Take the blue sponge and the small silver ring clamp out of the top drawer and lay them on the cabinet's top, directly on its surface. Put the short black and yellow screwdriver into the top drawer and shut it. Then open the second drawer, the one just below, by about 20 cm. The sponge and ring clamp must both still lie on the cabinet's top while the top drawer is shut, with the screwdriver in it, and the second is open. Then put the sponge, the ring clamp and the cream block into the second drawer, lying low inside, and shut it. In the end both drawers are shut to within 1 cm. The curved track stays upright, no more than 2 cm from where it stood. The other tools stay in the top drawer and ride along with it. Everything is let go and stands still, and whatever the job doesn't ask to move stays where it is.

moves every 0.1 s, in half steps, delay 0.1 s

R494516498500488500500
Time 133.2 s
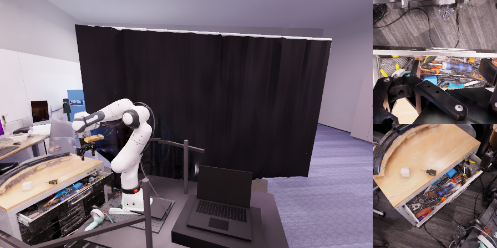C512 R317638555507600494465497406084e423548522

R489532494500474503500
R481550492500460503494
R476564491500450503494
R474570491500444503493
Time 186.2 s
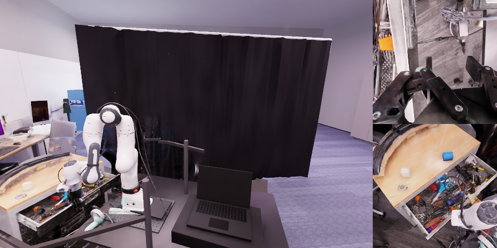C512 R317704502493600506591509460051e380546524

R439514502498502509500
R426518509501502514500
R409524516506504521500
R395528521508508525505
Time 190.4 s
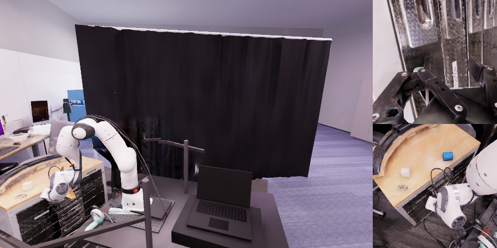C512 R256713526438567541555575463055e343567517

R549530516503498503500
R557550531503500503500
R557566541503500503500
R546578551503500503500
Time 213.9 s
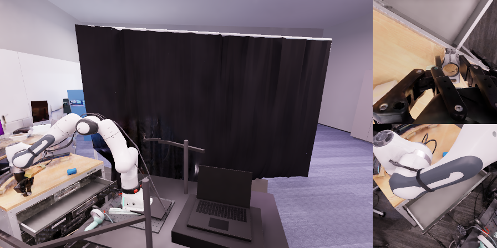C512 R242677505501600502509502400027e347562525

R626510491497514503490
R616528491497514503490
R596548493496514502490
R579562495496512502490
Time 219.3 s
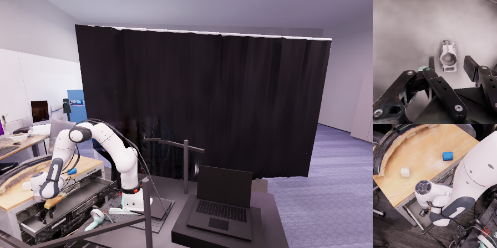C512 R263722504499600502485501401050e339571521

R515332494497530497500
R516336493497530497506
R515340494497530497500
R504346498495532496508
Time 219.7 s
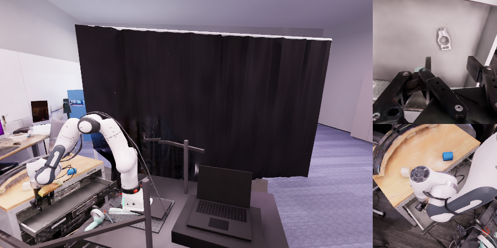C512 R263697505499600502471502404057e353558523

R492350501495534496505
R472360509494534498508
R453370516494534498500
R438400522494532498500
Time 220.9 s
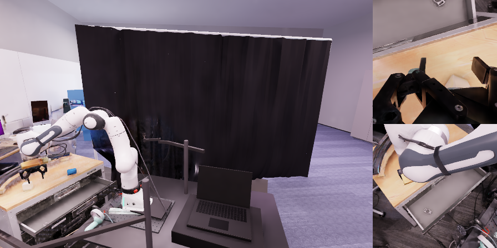C512 R241662521499600503433502425066e355556527

R396514523493522496500
R401512520493520496505
R406512517493518496505
R428514506493512496500
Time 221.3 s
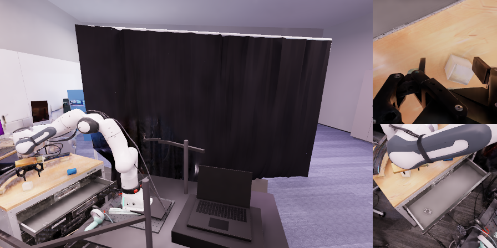C512 R230661527499600503426501433071e347562527

R435514504493510496500
R440514500493510496500
R447512498493508496500
R453520495493506496500
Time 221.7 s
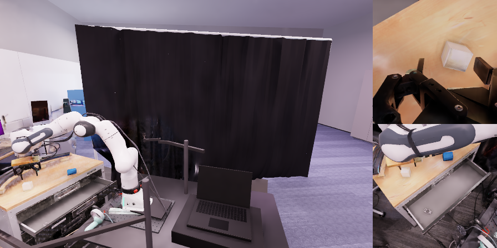C512 R224661530499600503423502437071e341567528

R459526493491506498500
R464532491491504498500
R470528489493502499500
R474528487494502498500
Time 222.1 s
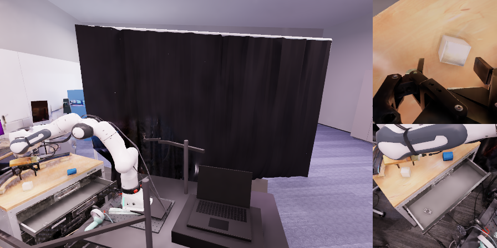C512 R221664531500600503421502439071e338570528

R477528487493502499500
R479530485493500499500
R480530486493500499500
R479526485493500499500
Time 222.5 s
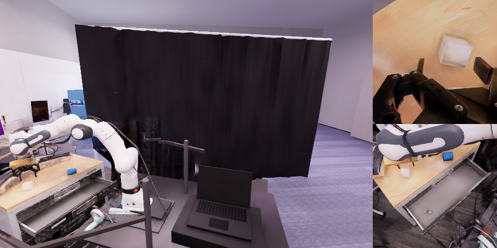C512 R221666531501600503421503439071e337571528

R479520485493500502500
R477516487493500502500
R476514485493500502500
R476514485493500502500
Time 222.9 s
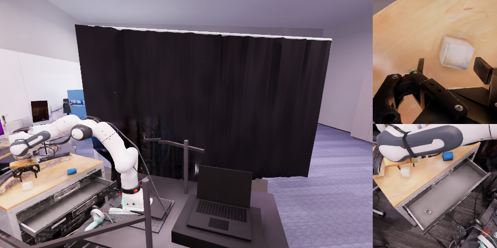C512 R221667531501600503421503439071e337572528

R477514487493500502500
R479514488
R485512493
R490506497
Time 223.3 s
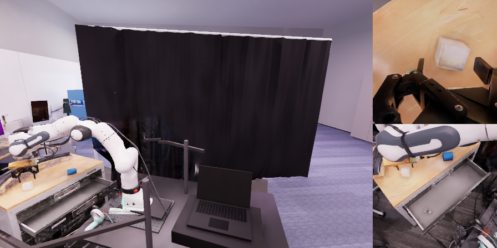C512 R219668529501600500420501440071e335574528

R494500498
hold
R501496498
R504498498
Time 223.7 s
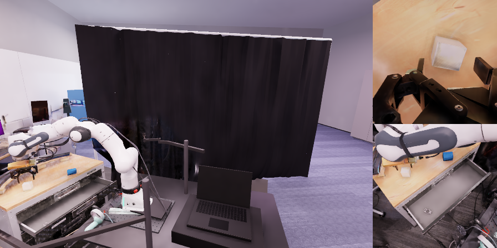C512 R217669529500600500421500439071e334575528

R506500499
R506500499
R507500501
R507500501
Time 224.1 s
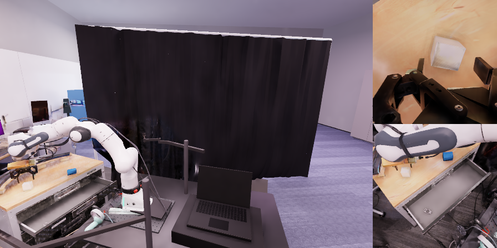C512 R218669529500600500421500439071e335575528

R507500501
R507500501
R506500499
R506500499
R506498499
R506498499
R504496501
R503496500
R503496500
R503496500
hold
R501500498500512500500
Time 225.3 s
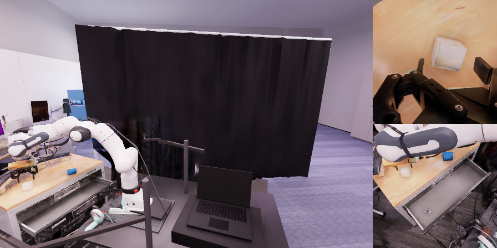C512 R218669529500600500421500439071e335574528

R500504497500522500500
R500508497500536500500
R499510494500544500500
R497520495500536500500
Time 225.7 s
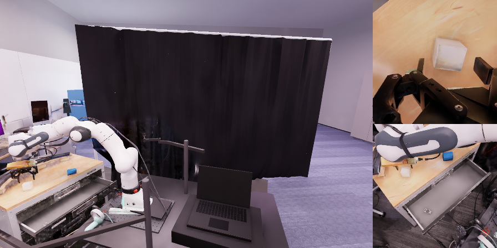C512 R219669529501600500414501449071e335574528

R495530496500526500500
R494526498502516501500
R490532500500512503500
R486532499500508503500
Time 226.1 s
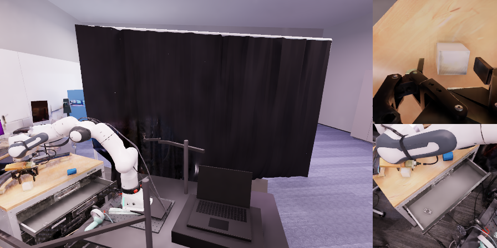C512 R220671529502600500409502457071e335574527

R484534500500506503500
R483530499502504504500
R483532499502504504500
R483532499
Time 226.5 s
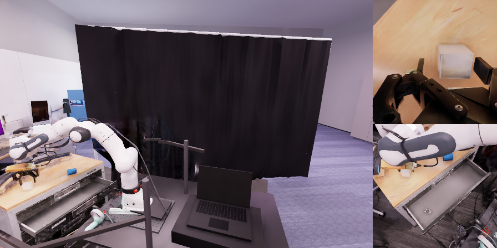C512 R220674529502600500409502458071e335575527

R483532499
R482530500
R482524500
R482520500
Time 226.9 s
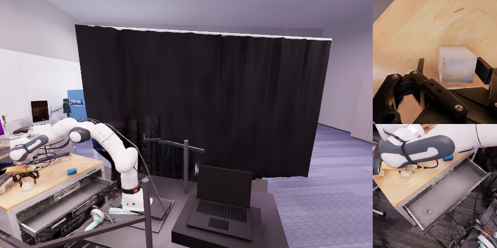C512 R220677529502600500409502458071e334575527

R480516499500504503460
R481514498500504503460
R483512499500504503460
R486508499500502503460
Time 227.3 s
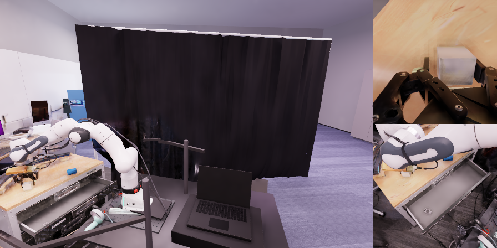C512 R219678529501600500409501459048e334576527

R488502498500502500460
R493502499500502500460
R494502501500500500460
R500502500500500500460
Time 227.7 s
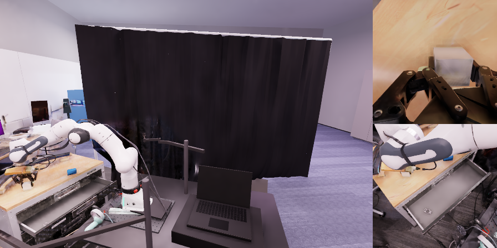C512 R218678528500600500408500460046e333577527

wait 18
R507472501
R513442500501498498490
R541440500501494498490
R567438500501488498490
R592446500500484500490
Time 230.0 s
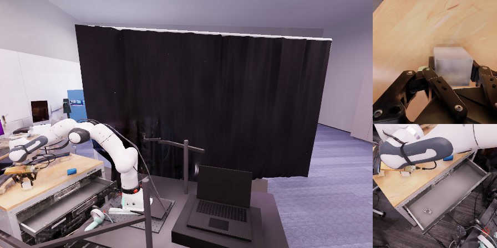C512 R220676528501600500409500459046e335574527

R607456502500482500490
R611464503500482503490
R611468503502480504490
R611470500502480504490
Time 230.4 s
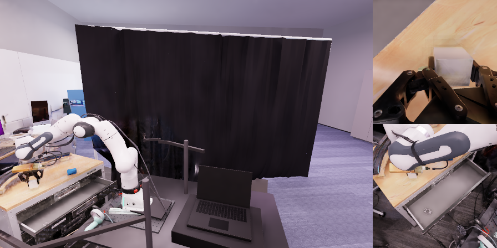C512 R234674528502600499411502454046e344565527

R611470500502478504490
R609468499503478505490
R608468500503478505490
R605470501505476507490
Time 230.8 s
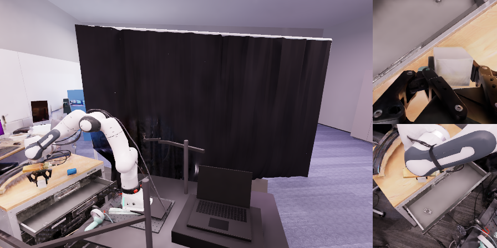C512 R249674528503600498415502447046e354557528

R605470501505476507490
R601484500505476507490
R597496499505474507490
R581518499505474507490
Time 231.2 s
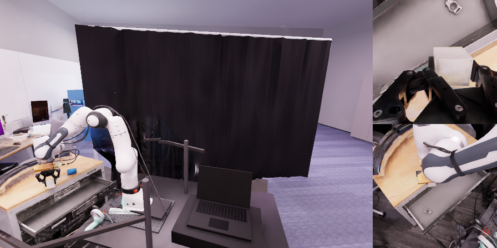C512 R263675528503600498420502441046e364551528

R567536500505472507490
R546550501505474507490
R530560501505474507490
R517566501505476507490
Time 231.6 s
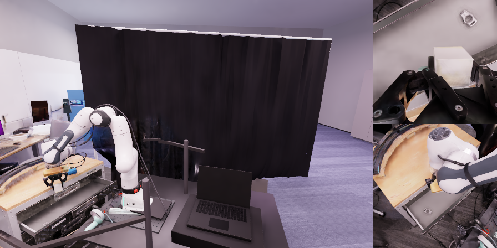C512 R273684528503600498425501434046e367550529

R508572499503476505490
R503578500503476505490
R498580499503476505490
R494582498502480504490
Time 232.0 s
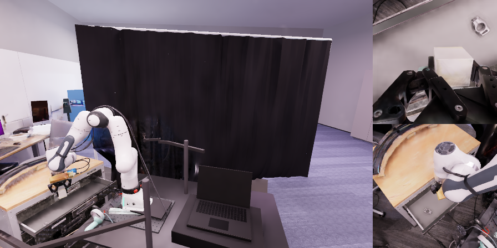C512 R277697529502600499431501428046e362553528

R491582498502482504490
R485580496502486504490
R481578495499488504490
R478572495499490504490
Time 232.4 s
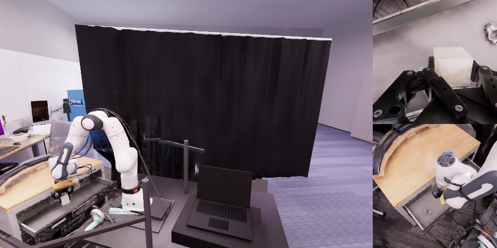C512 R279711529502600501434502425046e353558527

R474568494499492504490
R469560493499492504490
R466550491498492506490
R466534488496492505490
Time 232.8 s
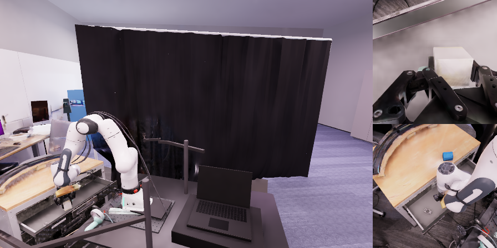C512 R280721530502600502434503425046e346563527

R466526488496492505490
R466520488496492505490
R466516488496494505490
R469512488496494505490
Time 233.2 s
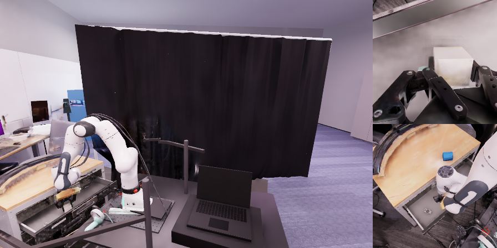C512 R280726530503600502435503424046e342567527

R470510486496494505490
R470510486496494505490
R470512486496494505490
R469512485496494505490
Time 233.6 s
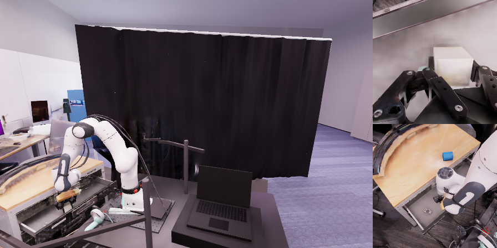C512 R280729530503600502435503424046e340568527

R469506485496494505490
R469500485496494505490
R469496485495494506522
R471496484496494505522
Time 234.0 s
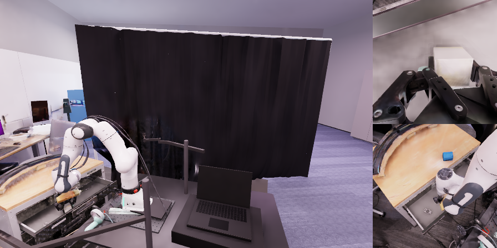C512 R280730530503600502435503424046e339570527

R471496484496494505522
R476496488496494505514
R484498495497496503505
R493498499
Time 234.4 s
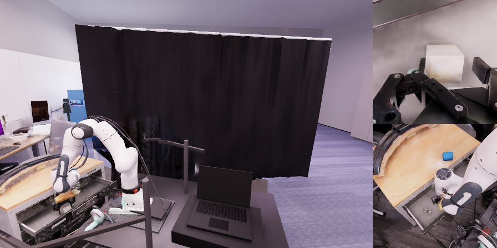C512 R276730528501600500436500423068e338570527

hold
hold
hold
hold
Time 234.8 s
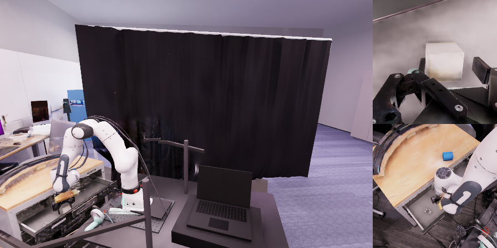C512 R276730528500600500437500423068e338570528

hold
hold
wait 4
R503464500500492500500
R503428500500482500500
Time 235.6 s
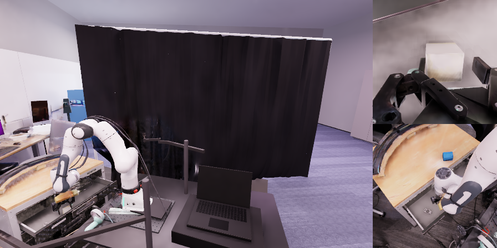C512 R276730528500600500437500422068e340569528

R504384501500470500500
R512348502500464497500
R519326502500460497500
R523316503501458496500
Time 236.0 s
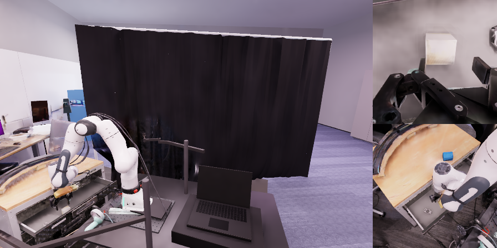C512 R273715528499600500451500413068e348562529

R526320509501454496500
R526326516501452496500
R522340536500450497500
R517352552498448496500
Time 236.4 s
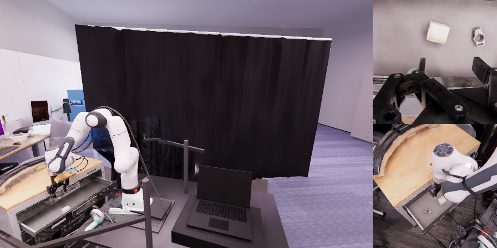C512 R272689530498600501472500404068e364551530

R511378563498452496500
R502400564498456496500
R495424563497458495500
R491440565497460495500
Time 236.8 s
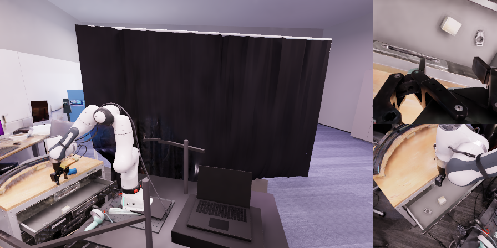C512 R272673541498600502495502400068e374547532

R486456571497462495500
R483466574497462495500
R481478577497464495500
R475488578495464493500
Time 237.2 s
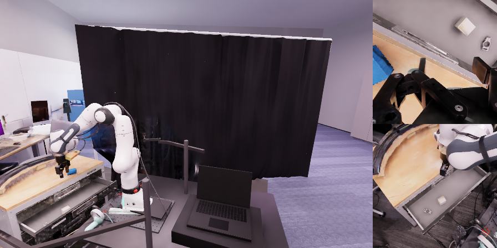C512 R270668554498600503514503401068e374547534

R472494578495464493500
R471498580494464495500
R469498576494464495500
R469498573494466495500
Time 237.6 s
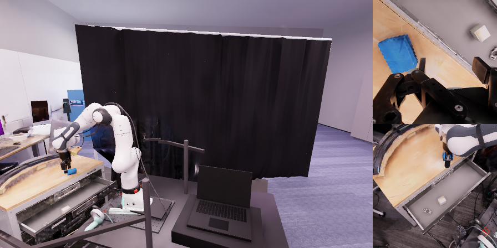C512 R267667567498600503532504405068e371549537

R471496564494468495500
R470496558493472496500
R477496535493480496500
R479496529493482496500
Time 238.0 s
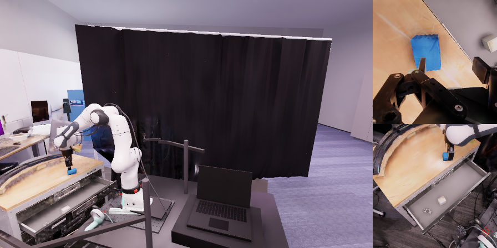C512 R264668578499600504545504411068e367551540

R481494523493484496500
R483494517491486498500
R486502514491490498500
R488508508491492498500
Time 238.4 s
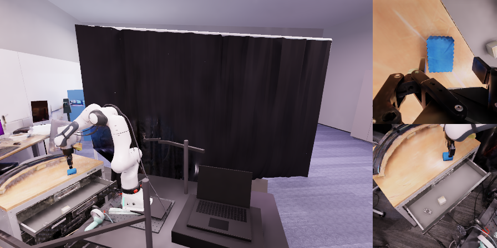C512 R262668583499600504551504414068e364552542

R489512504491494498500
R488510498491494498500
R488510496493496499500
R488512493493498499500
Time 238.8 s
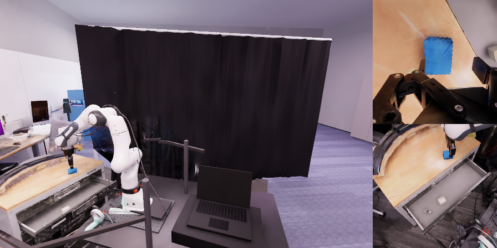C512 R262670584500600503554503416068e362553543

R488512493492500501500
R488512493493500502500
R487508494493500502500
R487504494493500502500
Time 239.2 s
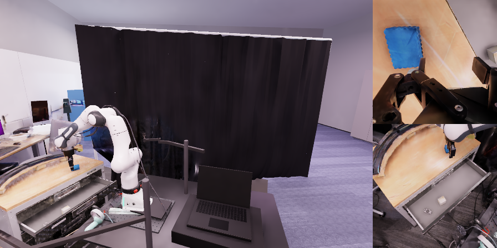C512 R263672584501600503554502416068e361554543

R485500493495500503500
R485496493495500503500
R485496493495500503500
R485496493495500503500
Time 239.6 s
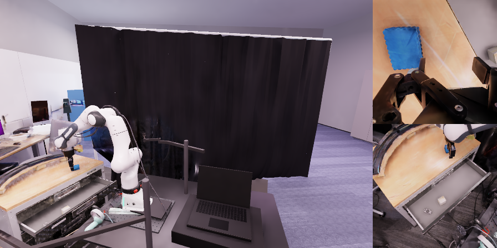C512 R262673584501600503554501416068e361554543

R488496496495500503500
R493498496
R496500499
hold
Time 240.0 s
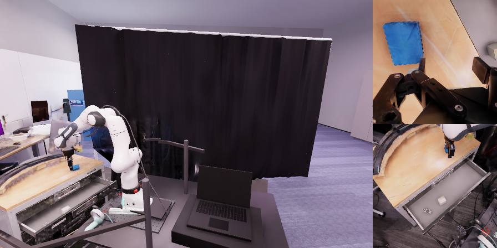C512 R261672584500600500554500416068e361554543

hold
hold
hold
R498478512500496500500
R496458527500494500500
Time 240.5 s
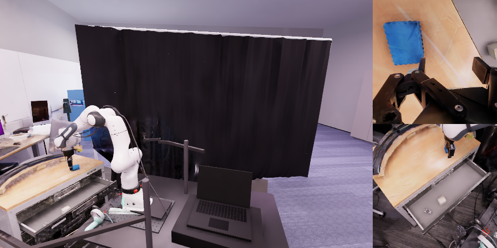C512 R260672584500600500554500416068e360554544

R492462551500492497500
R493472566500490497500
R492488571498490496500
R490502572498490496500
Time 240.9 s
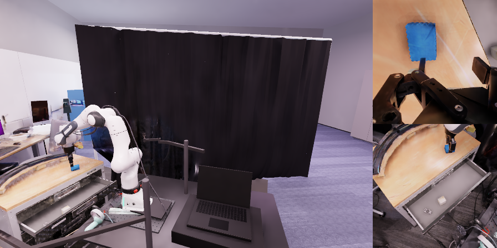C512 R258667592498600501558502419068e359555545

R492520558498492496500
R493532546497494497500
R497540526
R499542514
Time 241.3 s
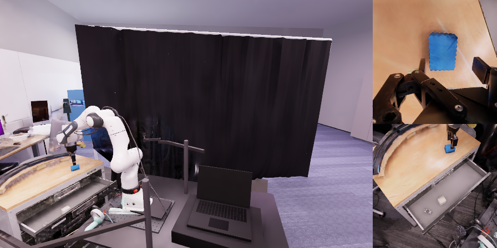C512 R258671599500600501561501421068e356558548

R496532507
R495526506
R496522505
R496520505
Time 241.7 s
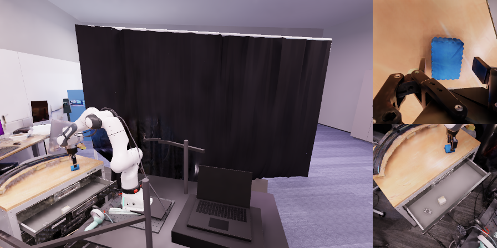C512 R258676600501600500561500421068e354560549

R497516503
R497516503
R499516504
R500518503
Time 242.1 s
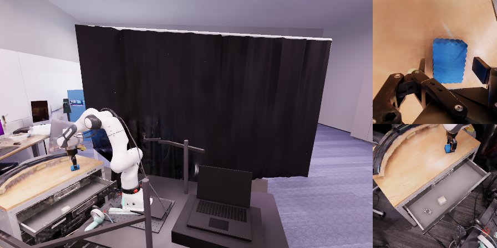C512 R257678600501600501561500421068e352561550

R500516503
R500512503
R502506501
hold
